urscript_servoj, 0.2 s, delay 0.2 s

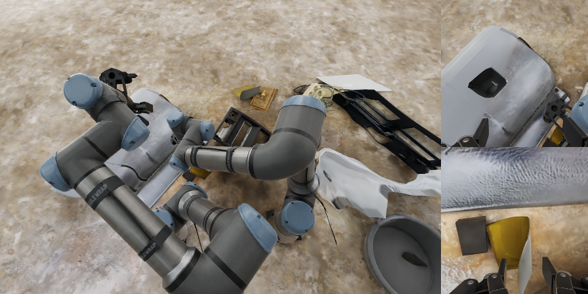R joints -27 -110 -105 -70 95 16, 327 127 72, -19 -20 -96, 72 -69 0, 46. L joints -45 -52 -110 -86 70 40, 370 316 438, 48 0 -87, 1 -100 1, 88. Camera -118 36 1047, 47 -3 -88, -6 -100 0
servoj([-0.4788, -1.9251, -1.8264, -1.2298, 1.6513, 0.2744]) # right
rq_move(121) # right
servoj([-0.7823, -0.9112, -1.9277, -1.5019, 1.2252, 0.7065]) # left
rq_move(0) # left

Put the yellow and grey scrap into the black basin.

servoj([-0.4786, -1.9418, -1.8590, -1.1855, 1.6541, 0.2777]) # right
rq_move(131) # right
